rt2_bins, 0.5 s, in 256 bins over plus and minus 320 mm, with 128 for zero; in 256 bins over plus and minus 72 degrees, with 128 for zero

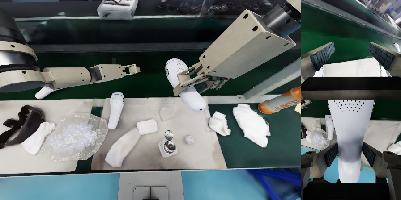R 533 -100 279, 4 32 -95, 14 -94 -31, 53. L 689 81 191, 64 -43 -63, -14 -88 45, 74. Base. Head 0 63. Camera 383 0 527, 45 0 -89, -1 -100 0

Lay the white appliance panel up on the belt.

0 127 127 150 140 146 89 217 128 128 128 128 128 128 2 128 128 128 128 128
